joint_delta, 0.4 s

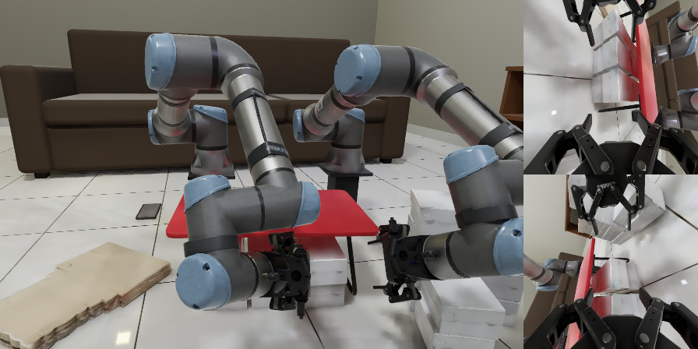R joints -78 -152 -65 -108 140 -79, 578 -54 174, -67 64 -38, 46 -4 -89, 88. L joints -85 -154 -52 -119 77 95, 589 105 177, -78 -29 -55, -59 4 81, 88. Camera 1203 -216 569, -95 12 -28, 12 99 1

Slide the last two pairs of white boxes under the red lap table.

R498500504497498499501 L501501502497500501500
